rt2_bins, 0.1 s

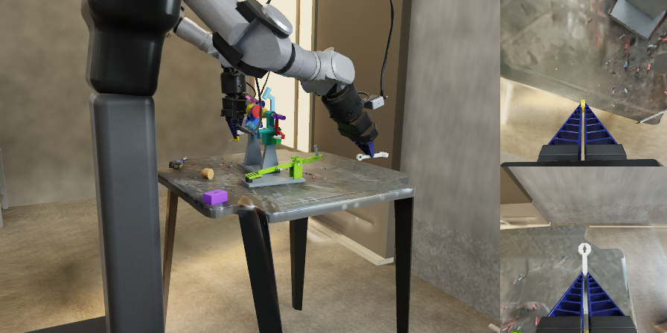R 580 -177 83, 67 17 -72, 13 -99 -11, 7. L 385 336 72, 7 -7 -100, -90 -44 -3, 7. Camera -218 -1180 325, 39 90 -22, 92 -40 0

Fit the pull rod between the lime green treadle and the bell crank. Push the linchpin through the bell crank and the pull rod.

0 125 129 138 142 126 123 255 123 128 139 119 120 130 255
